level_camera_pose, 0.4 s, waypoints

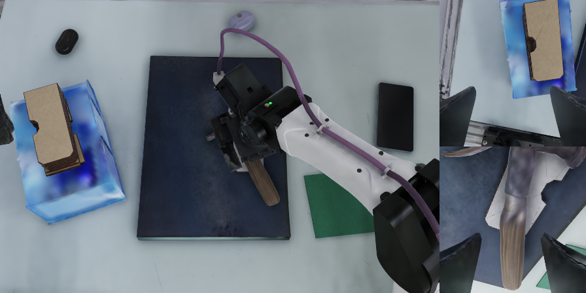R 60 809 327, -13 95 30, 91 0 41, 69. L -352 587 277, -13 76 64, 98 0 20, 84. Camera 880, 0 92 39, 100 0 0
R515702332487595530591500541069 L412647319487576564598500520084

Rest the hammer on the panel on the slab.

R530687327487595530591499541070
